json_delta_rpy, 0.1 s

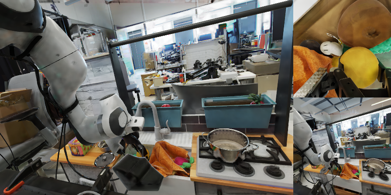R 648 -49 -32, 19 -16 -97, 59 81 -1, 52. Camera 151 -364 435, 87 41 -29, 36 -91 -18

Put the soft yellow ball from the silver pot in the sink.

{"arm": {"rotation": {"roll": 0.0, "pitch": -0.1, "yaw": 0.0}, "grip": 0.13}}
